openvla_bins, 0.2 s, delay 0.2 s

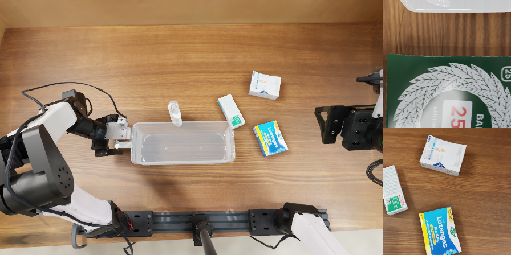R 288 -30 433, -3 -40 92, 100 -4 1, 96. L -243 43 787, 43 29 86, 0 95 -33, 90. Camera 788, 0 -30 -95

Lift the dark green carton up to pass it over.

121 128 131 123 121 124 129 129 128 128 128 130 127 135
